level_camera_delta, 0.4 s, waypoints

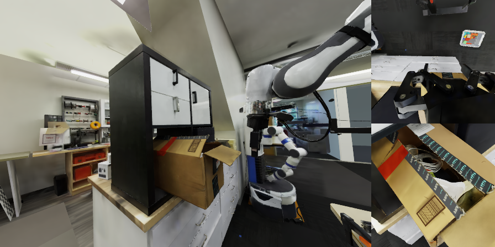R 292 125 468, -1 99 16, -63 11 -77, 88. Camera 373, 0 -4 100, 100 5 0

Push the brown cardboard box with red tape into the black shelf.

R478492505506496516500
